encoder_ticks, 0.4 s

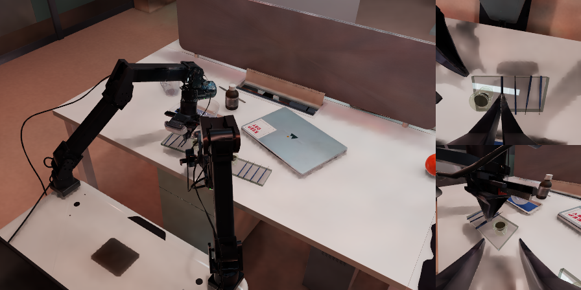R joints 39 118 42 60 -9 -3, 358 29 48, 63 72 -28, 75 -66 0, 58. L joints -23 139 125 -86 7 149, 379 109 42, -24 -4 -97, -13 99 -1, 2. Camera -508 -617 940, 65 43 -63, 56 -83 0
2495,3391,2531,2731,1950,2015,58,1790,3625,3465,1071,2129,3746,2

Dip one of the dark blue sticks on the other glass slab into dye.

2495,3391,2531,2731,1950,2015,58,1789,3619,3473,1052,2127,3746,0
